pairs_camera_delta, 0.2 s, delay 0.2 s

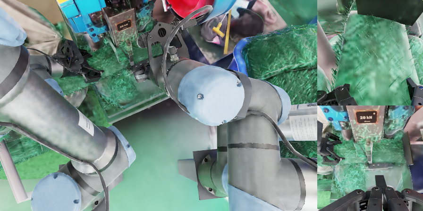R -20 -114 544, -30 -34 89, 90 -41 15, 0. L -229 -162 821, 61 -19 77, 50 84 -19, 68. Camera 791, 5 -25 -97

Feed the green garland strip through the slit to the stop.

R: position x=+0 y=+0 z=+0 rotation rx=+0.1 ry=-0.1 rz=+0.0 | L: position x=+10 y=-3 z=+0 rotation rx=+0.8 ry=+1.2 rz=-0.2 grip=-40
